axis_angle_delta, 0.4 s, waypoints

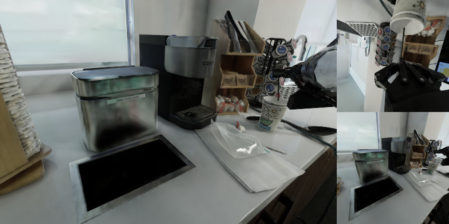R 535 -187 221, 73 -64 -22, 63 76 -13, 2. Camera 284 482 320, 73 -53 -42, -57 -82 5

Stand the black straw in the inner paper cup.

position: -0.7 0.3 -6.3; rotation: -0.07 -0.90 -0.44 1.3; gripper: 0.0
